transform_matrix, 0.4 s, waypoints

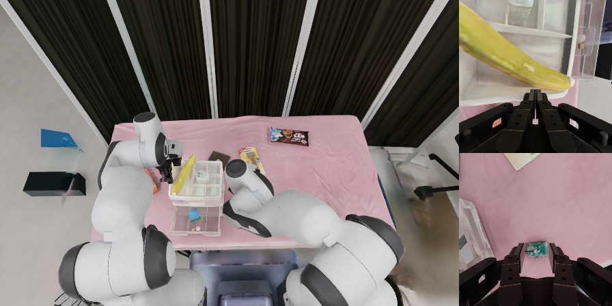R 361 -25 159, 12 -13 -98, -36 -93 9, 32. L 409 285 245, -19 -6 -98, -98 -1 19, 2. Camera -99 26 1244, 53 1 -85, -1 -100 -2
right matrix: 0.928 -0.355 0.116 0.361 -0.339 -0.931 -0.134 -0.025 0.155 0.085 -0.984 0.159; gripper: 0.032
left matrix: 0.022 -0.982 -0.187 0.409 -0.998 -0.011 -0.064 0.285 0.061 0.188 -0.980 0.245; gripper: 0.002

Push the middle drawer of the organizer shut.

right matrix: 0.961 -0.206 0.187 0.297 -0.185 -0.975 -0.122 -0.002 0.207 0.082 -0.975 0.164; gripper: 0.072
left matrix: 0.019 -0.978 -0.209 0.404 -0.998 -0.005 -0.070 0.284 0.067 0.209 -0.976 0.239; gripper: 0.000
